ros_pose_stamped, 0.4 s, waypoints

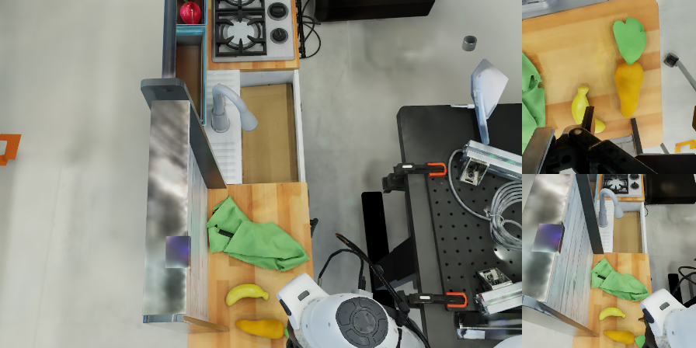R 591 198 125, 26 -1 -97, 13 99 3, 85. Camera 643 230 1148, 0 -33 -94, -100 -1 0
pose: {position: {x: 0.5913, y: 0.1978, z: 0.1247}, orientation: {x: 0.069, y: 0.989, z: 0.006, w: 0.130}}
gripper: {position: 0.0846}

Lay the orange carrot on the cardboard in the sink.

pose: {position: {x: 0.6066, y: 0.2005, z: 0.1151}, orientation: {x: 0.053, y: 0.986, z: -0.010, w: 0.156}}
